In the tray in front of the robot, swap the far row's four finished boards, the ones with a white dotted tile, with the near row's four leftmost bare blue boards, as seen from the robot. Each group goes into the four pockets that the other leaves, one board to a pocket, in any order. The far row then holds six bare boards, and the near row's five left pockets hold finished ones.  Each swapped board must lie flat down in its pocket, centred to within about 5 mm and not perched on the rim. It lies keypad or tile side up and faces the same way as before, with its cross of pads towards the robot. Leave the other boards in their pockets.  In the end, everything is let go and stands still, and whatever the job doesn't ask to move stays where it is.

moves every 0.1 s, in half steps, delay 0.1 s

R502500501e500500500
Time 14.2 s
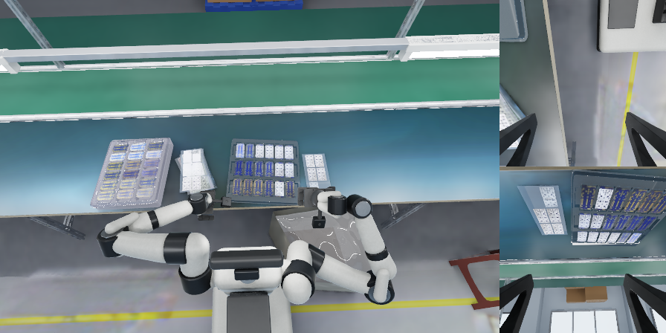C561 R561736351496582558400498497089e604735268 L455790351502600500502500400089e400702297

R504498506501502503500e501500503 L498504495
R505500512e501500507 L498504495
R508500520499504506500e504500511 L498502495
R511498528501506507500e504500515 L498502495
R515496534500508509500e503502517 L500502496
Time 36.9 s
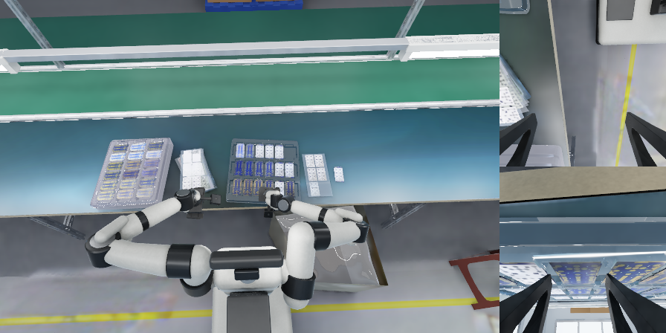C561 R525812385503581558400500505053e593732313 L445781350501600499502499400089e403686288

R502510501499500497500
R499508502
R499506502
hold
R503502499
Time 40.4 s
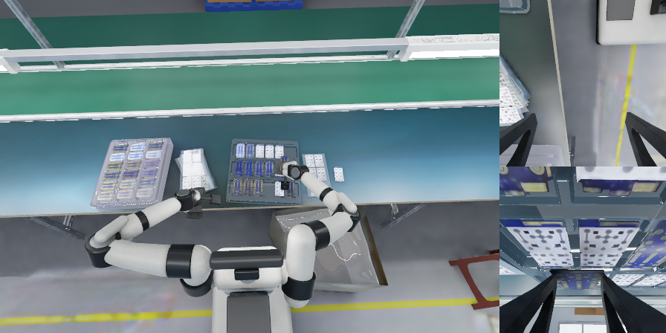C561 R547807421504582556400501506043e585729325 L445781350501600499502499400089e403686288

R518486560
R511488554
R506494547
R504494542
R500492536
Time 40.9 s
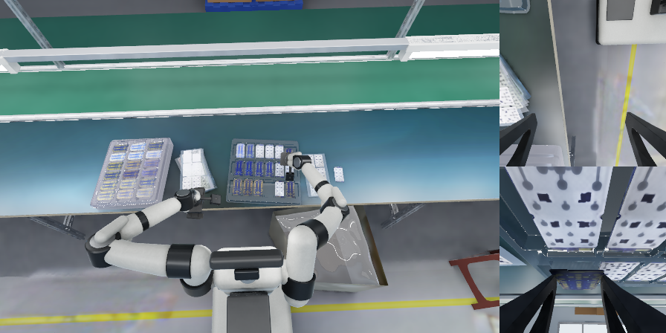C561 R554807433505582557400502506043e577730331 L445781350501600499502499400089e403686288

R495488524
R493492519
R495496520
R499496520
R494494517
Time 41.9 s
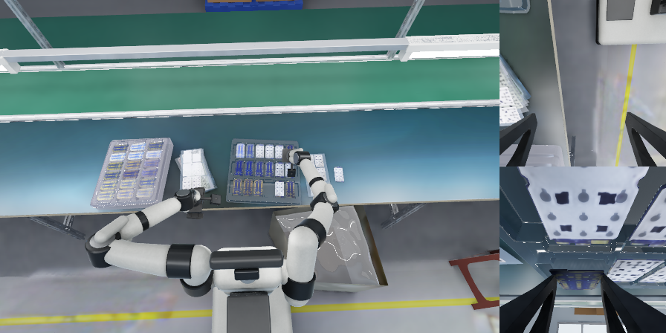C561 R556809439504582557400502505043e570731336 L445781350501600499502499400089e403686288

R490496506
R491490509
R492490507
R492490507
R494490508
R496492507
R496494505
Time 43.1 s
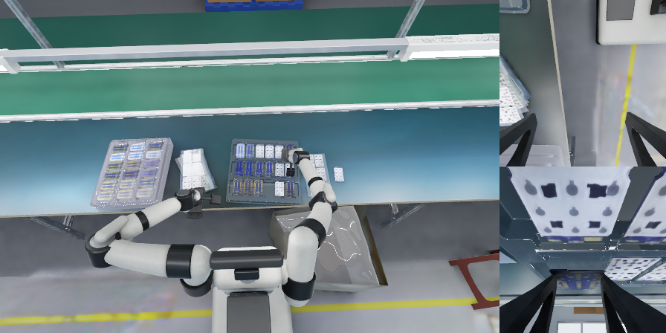C561 R554809439503582558400501505043e569731336 L445781350501600499502499400089e403686288

hold
R501506498
R502512496
R504512497
R502514496
R502516496
R501516498
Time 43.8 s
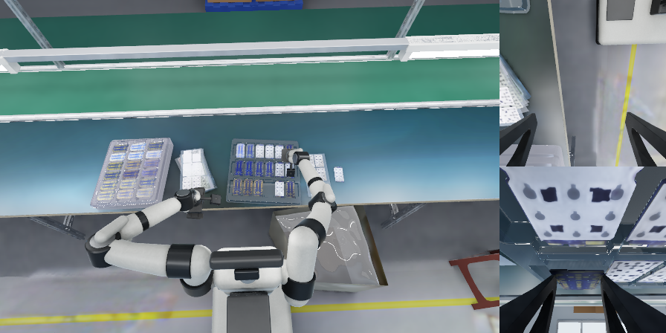C561 R554810440503581558400501505043e568732336 L445781350501600499502499400089e403686288

R501512498
R501510498
R501508498
R501506498
R501506498
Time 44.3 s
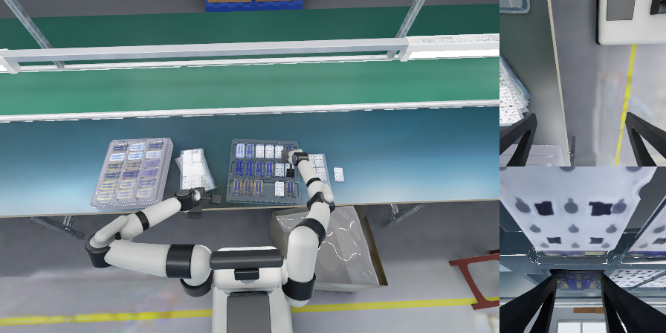C561 R554812440503581558400501505043e567733336 L445781350501600499502499400089e403686288

R501504498
R501504498
R501504498
hold
hold
hold
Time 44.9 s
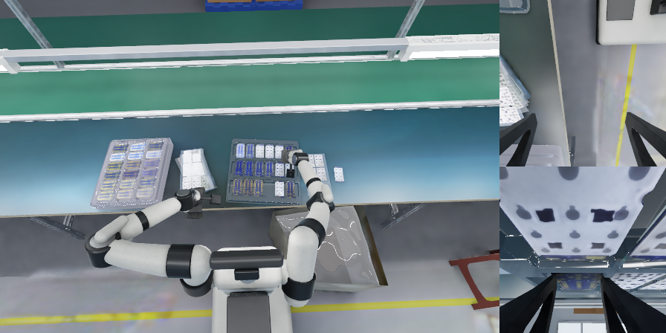C561 R555812440503581558400501505043e567733337 L445781350501600499502499400089e403686288

hold
R500500500499500502514
R500500500499500502509
R500500500500500500505
hold
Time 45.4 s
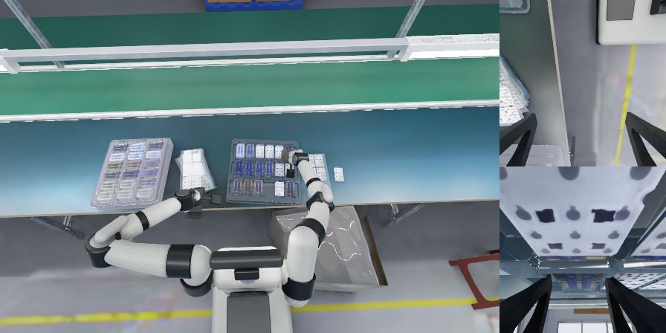C561 R555812440503581558400500505052e567733337 L445781350501600499502499400089e403686288

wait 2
R503498499
R503496499
R503486499
R500474500
R489468499
R478466500
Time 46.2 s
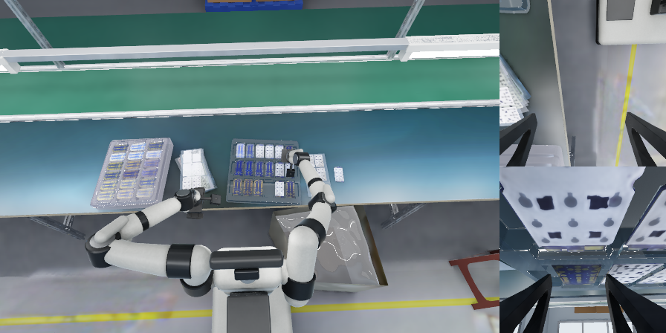C561 R554810439502582558400499506052e568732336 L445781350501600499502499400089e403686288

R460472505
R455486505498498499500
R457500501
R462500500
R479506498
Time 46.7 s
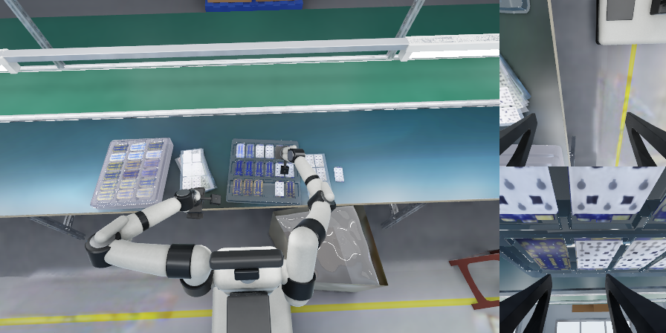C561 R544805441501581558400499504052e567731337 L445781350501600499502499400089e403686288

R486508497
R482508500
R484508501497500501500
R493506501
R496508498
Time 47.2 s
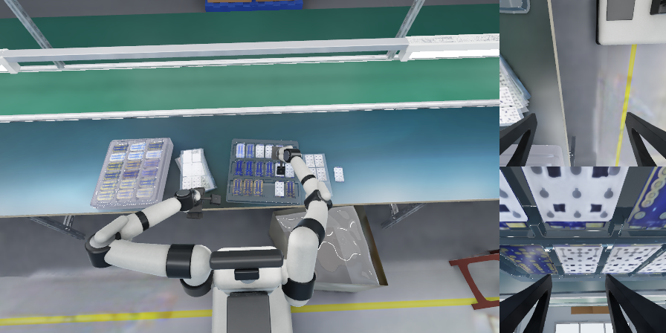C561 R541807441502582557400499505052e564732338 L445781350501600499502499400089e403686288

R500508500
R500510500
R497508501
R497506501
R497504501
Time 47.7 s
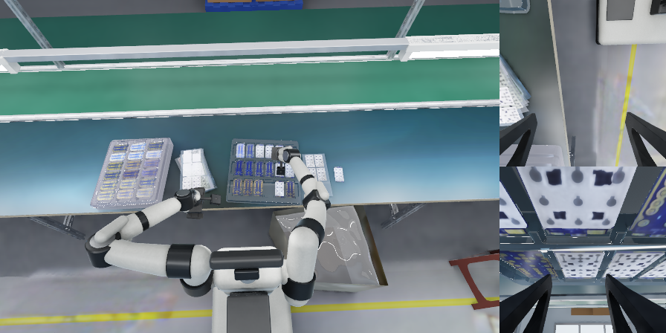C561 R541809441503582557400500504052e563732338 L445781350501600499502499400089e403686288

hold
hold
hold
R499506502
R498512499
R496512498
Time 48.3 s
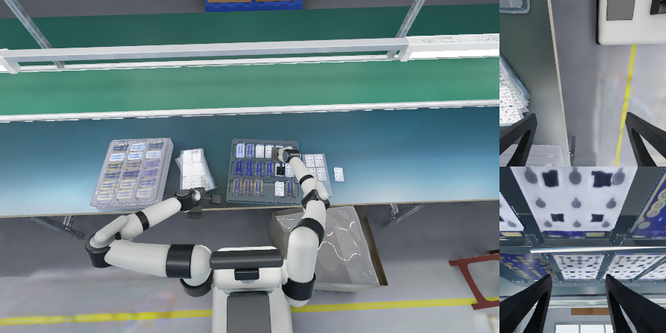C561 R541810441502582557400500505052e562732339 L445781350501600499502499400089e403686288

R498512499
R499510502
R499510502
R498510499
R498508499
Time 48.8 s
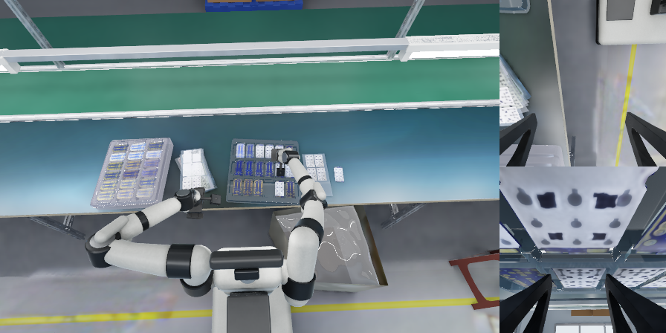C561 R541812441502582557400500505052e560733339 L445781350501600499502499400089e403686288

R500506500
hold
hold
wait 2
R498502499500500500486
R500500500500500500486
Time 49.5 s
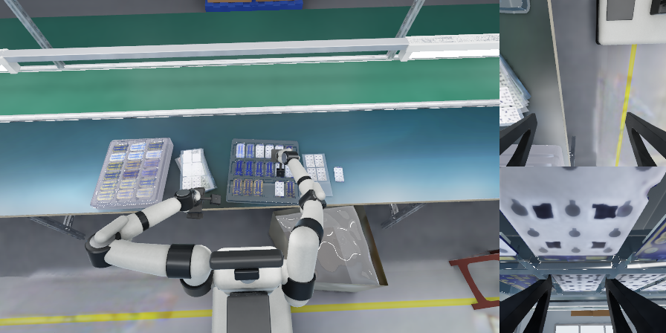C561 R541813441502582557400500505046e560734339 L445781350501600499502499400089e403686288

R500500500500500500493
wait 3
R500498500501500498506
hold
R503490499
R502480501
R504472500
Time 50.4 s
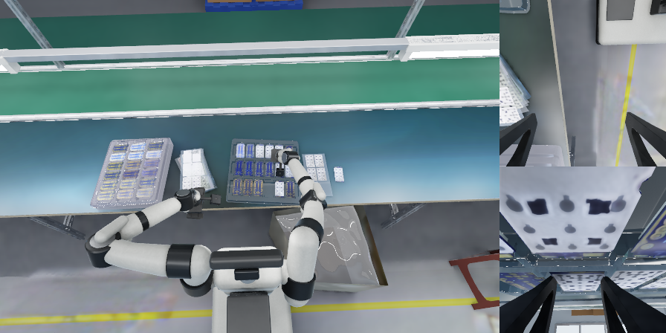C561 R541812441502582557400498505043e562733338 L445781350501600499502499400089e403686288

R504470497
R499468484
R495472469
R493484446
R495490433
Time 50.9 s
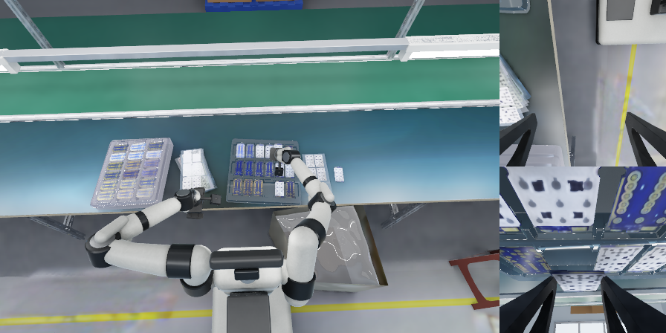C561 R538803436501581558400498504043e570732334 L445781350501600499502499400089e403686288

R499502442
R499508442
R493502437
R481504424
R492506452
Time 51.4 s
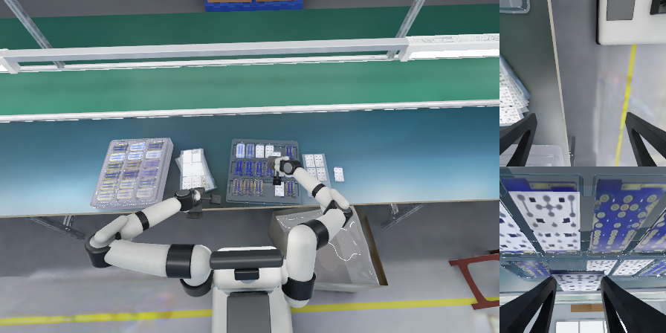C561 R534803421501581558400499504043e582731327 L445781350501600499502499400089e403686288

R497506452
R492502438
R480502421
R490510448
R495506451496502500500
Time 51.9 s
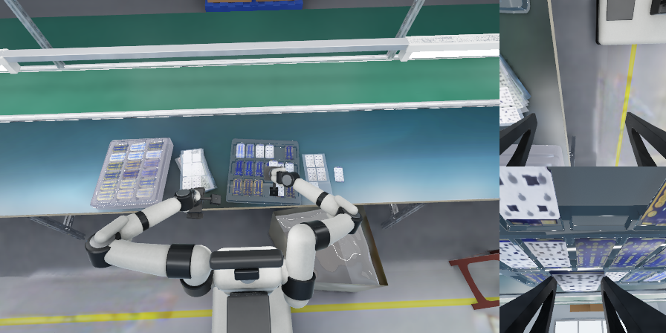C561 R530804407501582557400498504043e589729321 L445781350501600499502499400089e403686288

R490502439
R480502421
R490506448
R497510456
R496508458
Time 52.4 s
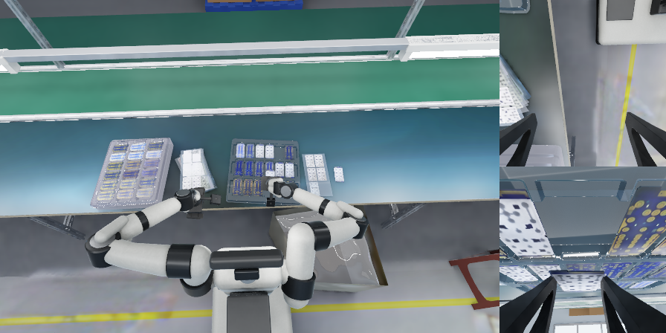C561 R527804396501582557400498506043e592729316 L445781350501600499502499400089e403686288

R490506453
R491508460
R500504478
R501506480
R499508479
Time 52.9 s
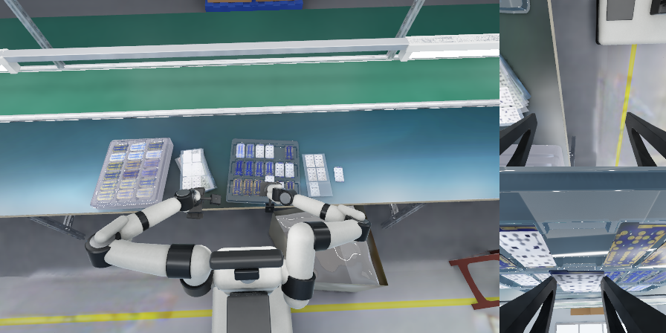C561 R525805389501582557400498506043e594729314 L445781350501600499502499400089e403686288

R496512476
R496510480
R500504487
R500506491
R501510494
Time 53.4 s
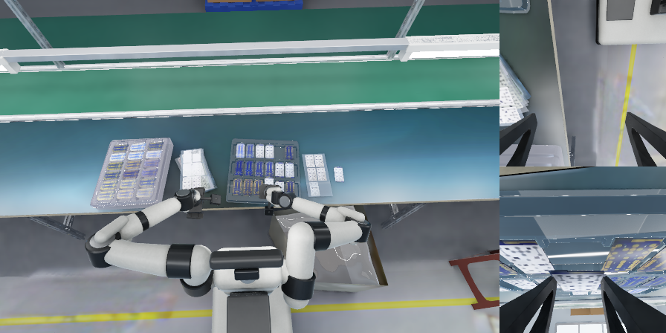C561 R525807387501582557400498505043e594729313 L445781350501600499502499400089e403686288

R501516494
R499514493
R499510493
R499506493
R500504496
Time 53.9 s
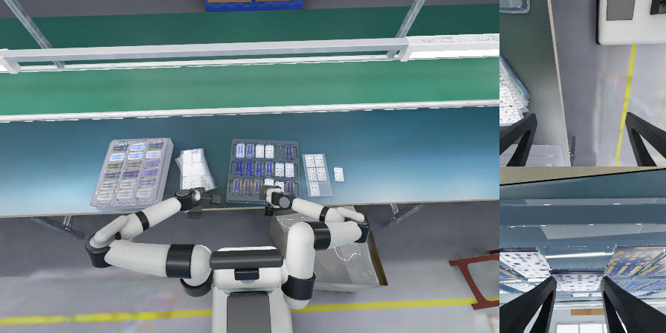C561 R525808386502582557400498506043e594730313 L445781350501600499502499400089e403686288

R500504496
R500502496
hold
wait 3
R500506500
R503512499501500498500
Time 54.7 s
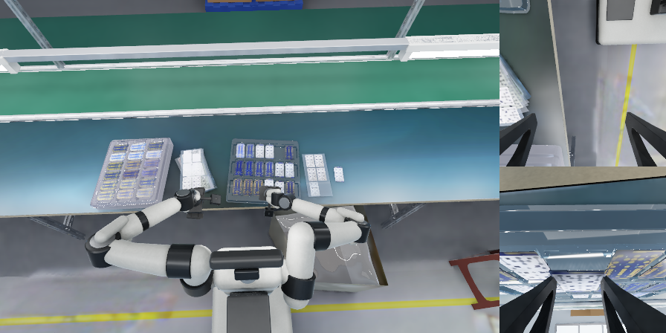C561 R525809386502582557400498505043e594731313 L445781350501600499502499400089e403686288

R501514498
R500514496
R500512500
R500514500
R500510500
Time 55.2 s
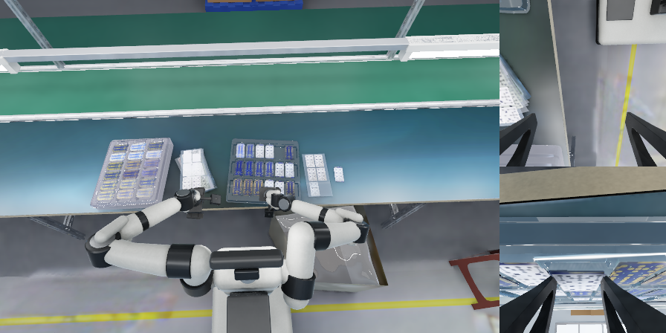C561 R525812386503582557400500506043e593732313 L445781350501600499502499400089e403686288

R498508499
R498506499498498499500
R498506499
R498504499
R499502497
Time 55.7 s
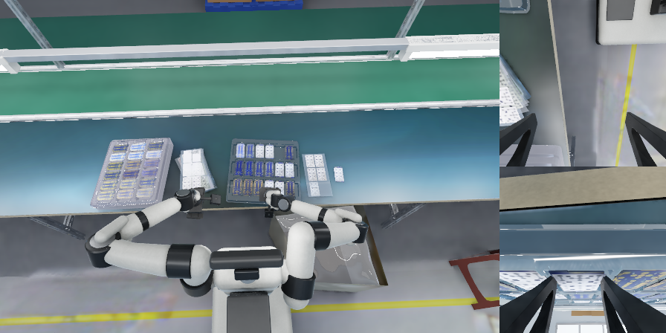C561 R525813386503582557400500506043e593733313 L445781350501600499502499400089e403686288

hold
R499502497
hold
hold
hold
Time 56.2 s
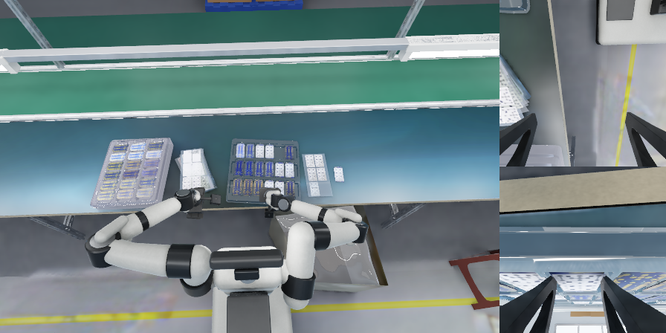C561 R525813386503582556400500505043e593733313 L445781350501600499502499400089e403686288

R500502500500500500514
R498502499500500500509
R500500500500500500505
hold
hold
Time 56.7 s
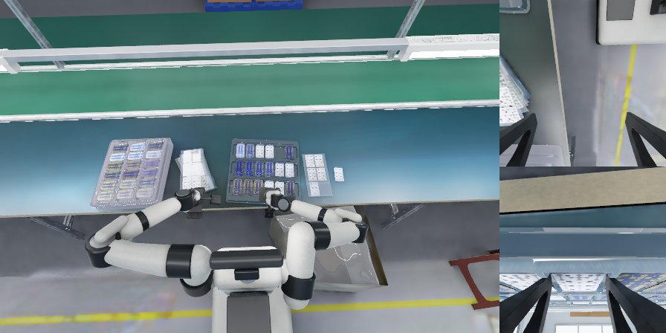C561 R525813386503583556400500505052e593732313 L445781350501600499502499400089e403686288

hold
R502498501
R502496501
R502484501
R500474500
R488464501
R473456505
R459470507
R450484507
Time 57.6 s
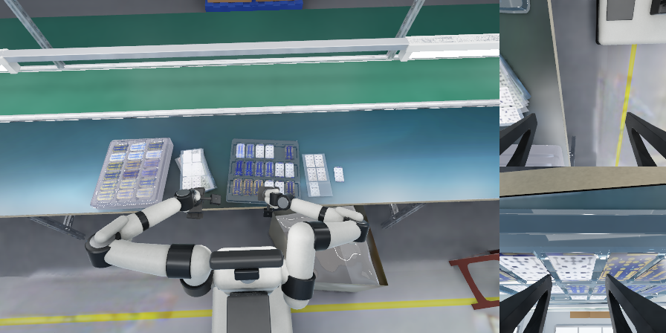C561 R521807385503583556400500505052e592731314 L445781350501600499502499400089e403686288

R454494504
R473496505502502501500
R482502505
R485506504
R485506504
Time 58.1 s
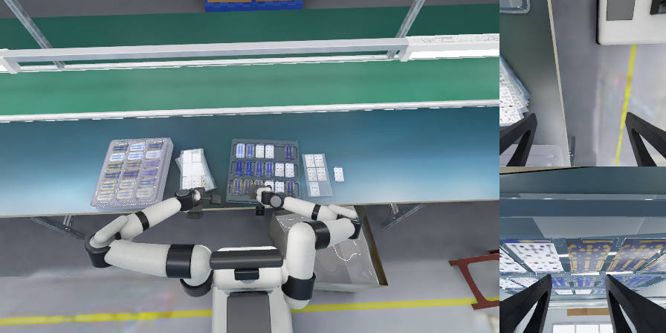C561 R513806386501582557400499504052e589735318 L445781350501600499502499400089e403686288

R488506503
R495504502
R499506502
R504510502
R504514502
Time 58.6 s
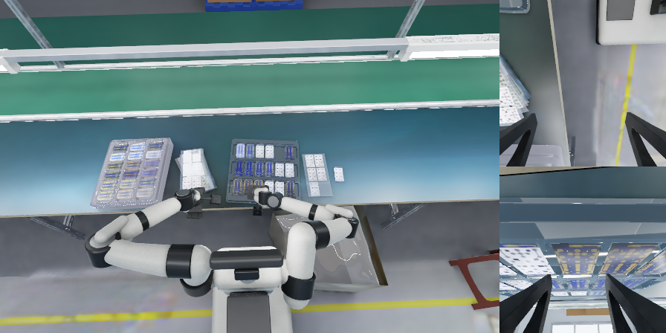C561 R511807386502582557400499504052e587737318 L445781350501600499502499400089e403686288

R502512501
R501506503
hold
hold
hold
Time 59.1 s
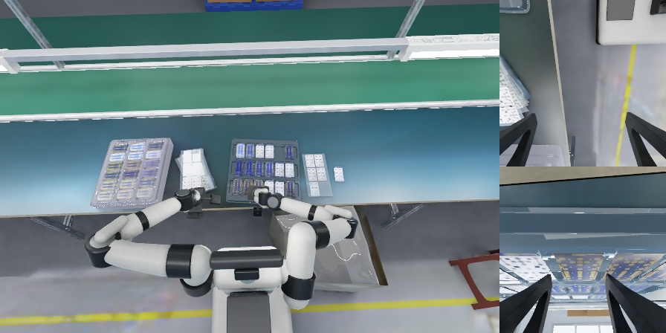C561 R511809386502583556400500505052e586737318 L445781350501600499502499400089e403686288

hold
hold
hold
hold
R498508499
R499512497
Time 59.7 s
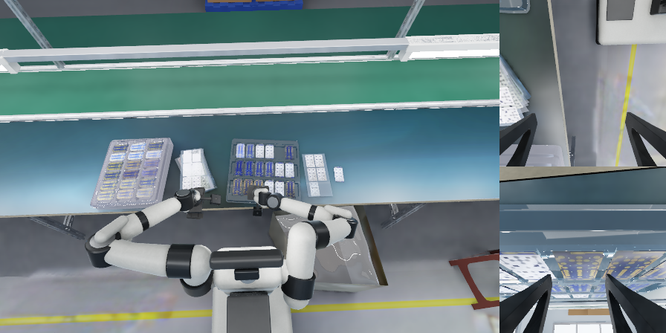C561 R511809387503582557400499505052e586738318 L445781350501600499502499400089e403686288

R499512497
R499510497
R497510501
R498512499
R498508499
